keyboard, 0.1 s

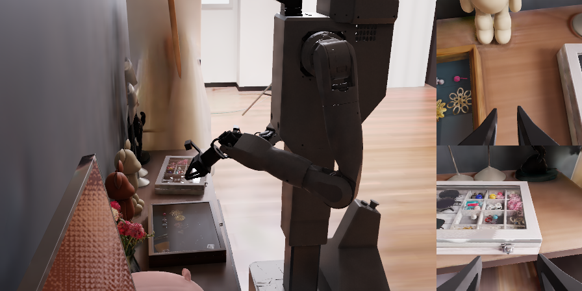R 20 816 2147, -96 29 4, 4 -1 100, 53. L -115 768 1766, -74 67 3, 4 0 100, 19. Camera 900, 0 34 94, 100 0 0

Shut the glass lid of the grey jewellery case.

esc
